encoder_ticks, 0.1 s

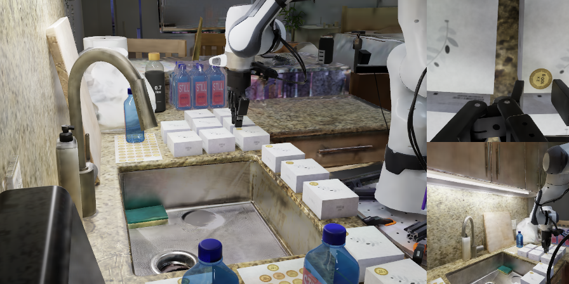R joints -24 7 -35 -137 8 144 -56, 257 -436 66, 2 -1 -100, 15 99 -1, 25. Camera 875 772 459, -39 -87 -32, -91 41 0
1774,2132,1646,492,2140,3685,1411,25

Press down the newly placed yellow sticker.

1773,2142,1645,500,2141,3668,1414,5
